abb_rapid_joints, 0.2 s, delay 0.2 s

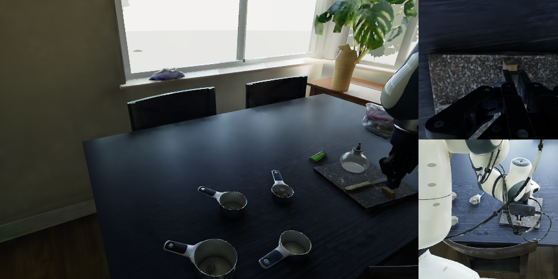R joints -13 34 -8 -131 16 163 -28, 462 -203 56, -2 1 -100, 14 99 1, 12. Camera 186 513 483, 79 -42 -45, -47 -88 0
MoveAbsJ [-12.9,34.2,-8.4,-130.9,16.2,162.8,-27.5], vmax, fine, tool0;
g_MoveTo 11.7;

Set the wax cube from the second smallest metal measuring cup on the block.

MoveAbsJ [-13.7,35.5,-7.2,-130.8,17.4,165.9,-28.4], vmax, fine, tool0;
g_MoveTo 0.3;
